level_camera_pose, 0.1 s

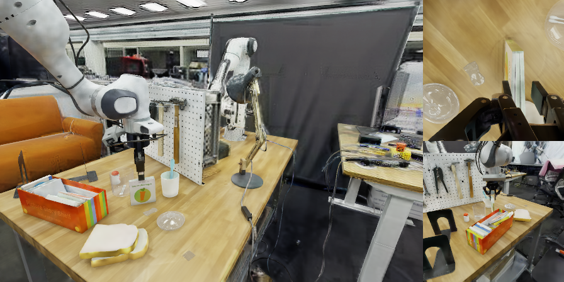R -243 363 686, 0 100 0, -34 0 94, 29. Camera 481, 1 31 95, 100 -4 0
R439591421500600500466500594029

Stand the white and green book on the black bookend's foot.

R439591422500600500465500593030
